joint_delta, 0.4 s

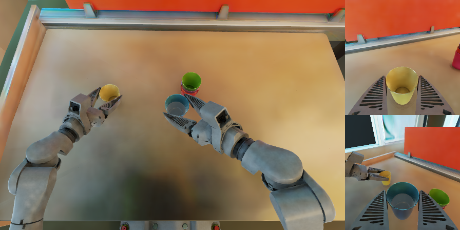R joints -40 -19 -12 -129 7 -69 32, 595 -8 242, 63 59 -50, 69 -73 0, 84. L joints 45 24 0 -96 -12 39 -23, 701 257 107, 82 -28 -50, -34 -94 -2, 83. Base. Camera 352 23 803, 36 -3 -93, 0 -100 3

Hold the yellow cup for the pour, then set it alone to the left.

R500500500500500500500486 L503497497504499497504487 B500500500
